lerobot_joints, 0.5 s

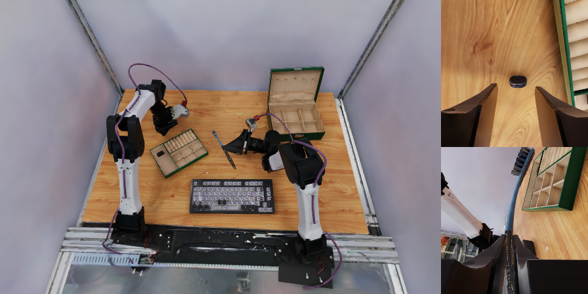R joints 22 131 59 77 -60 75, 360 17 97, 13 99 4, 32 -1 -95, 8. L joints 1 133 114 -68 12 69, 456 316 38, 6 -21 -98, -93 -37 2, 42. Camera -146 -47 954, 50 9 -86, 13 -99 -3
{"right_j1.pos": 21.8, "right_j2.pos": 130.9, "right_j3.pos": 58.9, "right_j4.pos": 76.6, "right_j5.pos": -60.3, "right_j6.pos": 74.7, "right_grip.pos": 10, "left_j1.pos": 1.1, "left_j2.pos": 132.9, "left_j3.pos": 114.3, "left_j4.pos": -67.6, "left_j5.pos": 12.3, "left_j6.pos": 69.2, "left_grip.pos": 48}

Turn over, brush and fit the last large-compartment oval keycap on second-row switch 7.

{"right_j1.pos": 21.8, "right_j2.pos": 130.9, "right_j3.pos": 58.9, "right_j4.pos": 76.6, "right_j5.pos": -60.3, "right_j6.pos": 74.7, "right_grip.pos": 0, "left_j1.pos": 0.4, "left_j2.pos": 133.6, "left_j3.pos": 114.4, "left_j4.pos": -67.6, "left_j5.pos": 9.3, "left_j6.pos": 67.6, "left_grip.pos": 49}
